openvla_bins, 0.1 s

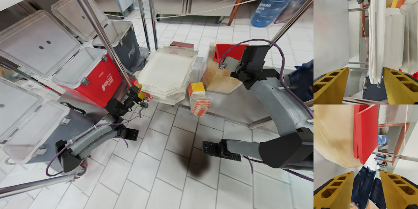R 467 -212 522, 56 -46 69, 15 -76 -63, 51. L -86 -88 580, 68 -72 16, 18 37 91, 66. Camera 711, -12 -45 -88

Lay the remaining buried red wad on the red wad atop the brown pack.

128 128 128 128 128 128 141 128 128 128 128 128 128 177
